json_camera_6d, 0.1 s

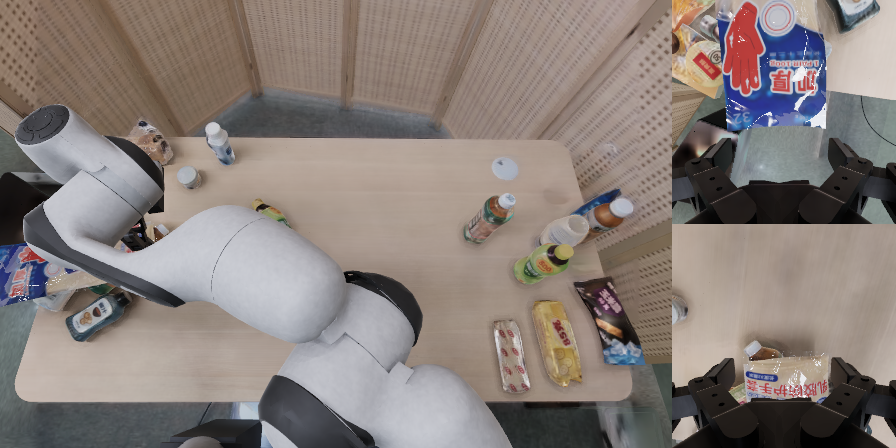R -392 1 760, -6 39 92, 18 91 -38, 84. L -768 83 722, 4 37 93, 13 92 -38, 85. Camera 892, 1 -38 -92
{"right": {"position": [-0.392, 0.001, 0.760], "rotation": [0.982, -0.145, 0.124, 0.182, 0.909, -0.376], "gripper": 0.084}, "left": {"position": [-0.768, 0.083, 0.722], "rotation": [0.991, -0.136, 0.016, 0.132, 0.917, -0.375], "gripper": 0.085}}

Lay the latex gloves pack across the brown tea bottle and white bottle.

{"right": {"position": [-0.393, -0.001, 0.758], "rotation": [0.981, -0.146, 0.125, 0.183, 0.909, -0.376], "gripper": 0.085}, "left": {"position": [-0.768, 0.081, 0.722], "rotation": [0.990, -0.139, 0.019, 0.136, 0.916, -0.378], "gripper": 0.085}}
